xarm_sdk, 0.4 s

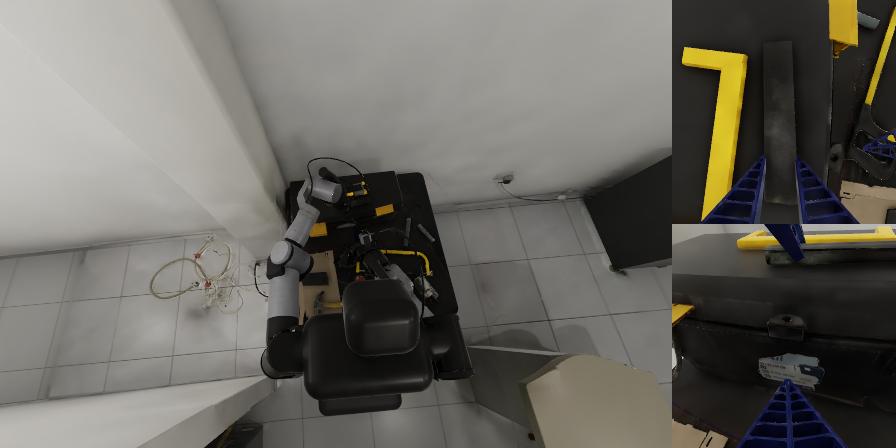R 454 -42 179, 87 36 -34, 37 -93 -5, 0. L 556 -23 260, 18 -42 -89, -98 -19 -11, 27. Camera 49 56 1369, 35 -1 -94, -9 -100 -2
right.set_servo_cartesian([453.6, -42.3, 179.0, -171.8, -69.7, 13.9])
right.set_gripper_position(0)
left.set_servo_cartesian([555.7, -22.9, 259.8, -173.3, -26.1, -81.7])
left.set_gripper_position(222)

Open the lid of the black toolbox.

right.set_servo_cartesian([453.6, -42.3, 179.0, -171.7, -69.7, 13.9])
left.set_servo_cartesian([546.0, 8.3, 284.2, -172.9, -26.1, -82.9])
left.set_gripper_position(0)
